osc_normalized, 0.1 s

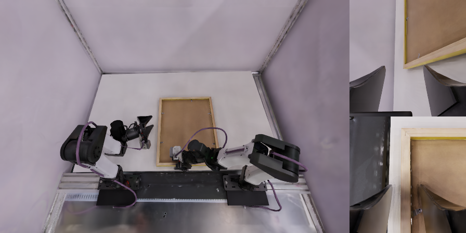R 90 28 29, -2 85 -53, 100 2 1, 44. L 294 162 94, 45 -88 -15, -36 -2 -93, 61. Camera -120 10 856, 51 3 -86, 1 -100 -3

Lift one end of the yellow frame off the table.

[0.000, 0.000, 0.000, 0.000, 0.000, 0.000, 0.10, 0.000, 0.000, 0.000, 0.000, 0.000, 0.000, -0.44]
